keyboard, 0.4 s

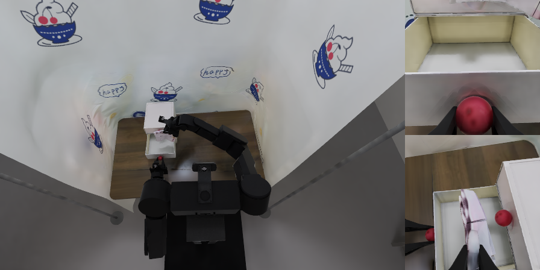R -217 1081 593, -71 70 5, 8 2 100, 9. L -268 1269 499, -3 20 98, 100 1 3, 28. Camera 1384, 0 88 47, 100 0 0

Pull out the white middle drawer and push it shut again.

R> a35 f16 s2 q5 l1 x8 L> x28
